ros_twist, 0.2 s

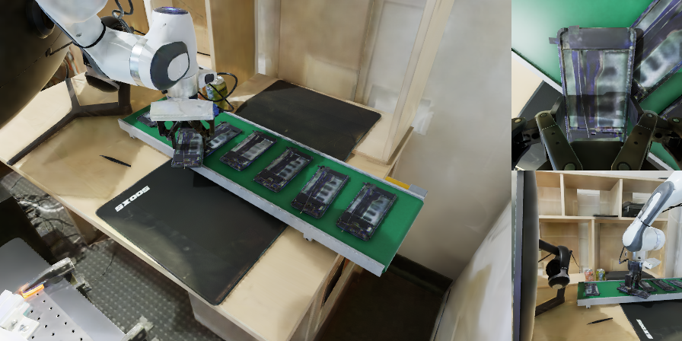R 590 112 72, -2 2 -100, 62 -79 -3, 76. Camera 102 -468 646, 60 44 -67, 59 -81 -1

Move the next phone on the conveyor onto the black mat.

twist: {linear: {x: -0.197, y: -0.195, z: -0.012}, angular: {x: 0.02, y: 0.00, z: 1.41}}
gripper: {position: 0.036}
